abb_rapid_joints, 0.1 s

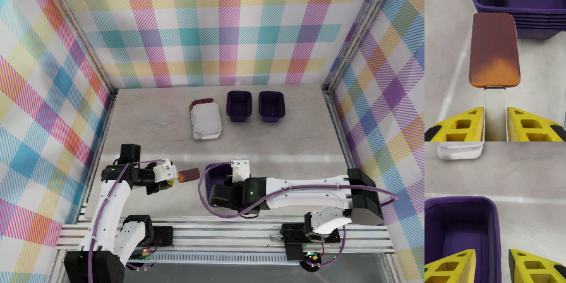R joints 81 84 63 -55 45 72, 162 -36 168, 72 5 -69, 6 -100 -1, 27. L joints -1 51 40 -60 36 73, 175 205 142, 25 -59 -77, -97 -22 -14, 16. Camera -159 26 947, 52 2 -85, -1 -100 -4
T_ROB_R: MoveAbsJ [81.3,84.2,63.3,-55.1,44.8,71.9], vmax, fine, tool0;
T_ROB_R: g_MoveTo 27.0;
T_ROB_L: MoveAbsJ [-0.5,50.9,39.9,-59.7,36.3,73.2], vmax, fine, tool0;
T_ROB_L: g_MoveTo 15.9;

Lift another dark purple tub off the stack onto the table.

T_ROB_R: MoveAbsJ [81.3,84.4,61.6,-52.2,44.6,71.9], vmax, fine, tool0;
T_ROB_R: g_MoveTo 26.0;
T_ROB_L: g_MoveTo 0.0;
